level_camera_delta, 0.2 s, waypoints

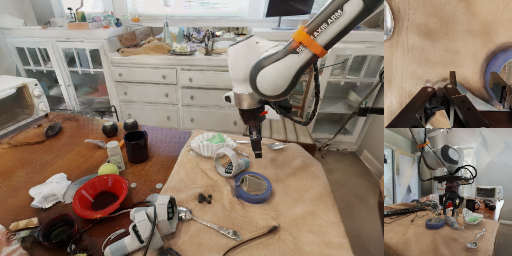R 209 417 555, 25 97 -5, -21 0 -98, 48. Camera 507, -1 51 86, 100 1 0

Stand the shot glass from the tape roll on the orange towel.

R469482432496493479499
